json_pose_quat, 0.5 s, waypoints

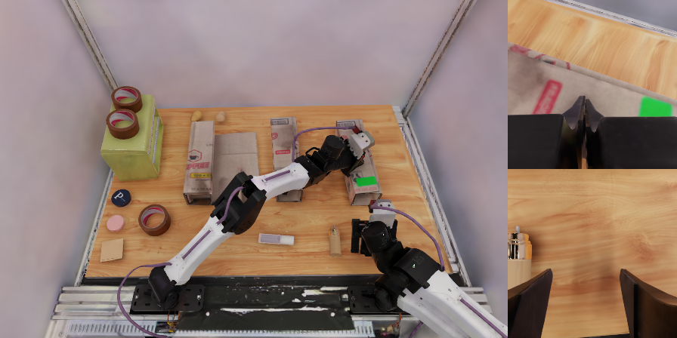R 165 -272 70, 77 -6 -64, -3 -100 6, 67. L 408 -289 113, 38 -89 -27, -92 -39 0, 0. Camera -177 42 951, 55 2 -83, 1 -100 -2
{"right": {"position": [0.165, -0.272, 0.070], "rotation": [0.035, 0.905, 0.002, 0.425], "gripper": 0.067}, "left": {"position": [0.408, -0.289, 0.113], "rotation": [0.333, 0.663, -0.440, 0.506], "gripper": 0.000}}

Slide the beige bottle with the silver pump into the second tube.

{"right": {"position": [0.131, -0.196, 0.082], "rotation": [-0.005, 0.889, -0.046, 0.456], "gripper": 0.068}, "left": {"position": [0.405, -0.286, 0.097], "rotation": [0.327, 0.676, -0.445, 0.488]}}
